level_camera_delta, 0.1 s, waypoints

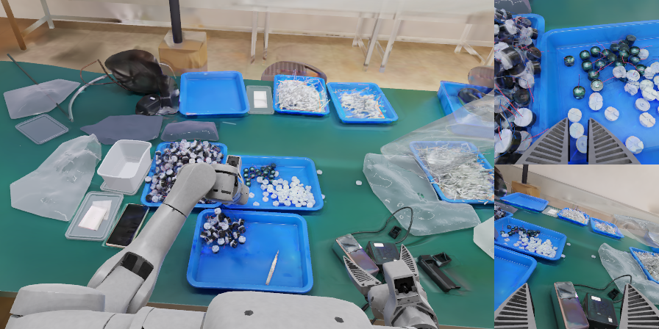R 317 669 453, 5 38 92, 96 -29 7, 119. L -4 830 780, 10 79 61, 99 0 -16, 23. Camera 852, 3 66 75, 100 -4 0

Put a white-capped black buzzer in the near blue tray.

R500500500500500500499 L498503500500501501501
